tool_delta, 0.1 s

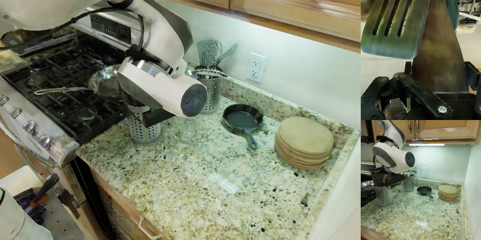R -138 419 671, -49 34 80, -86 0 -52, 72. Camera 706, 0 67 75, 100 0 0

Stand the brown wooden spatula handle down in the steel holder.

R499497500500500500460
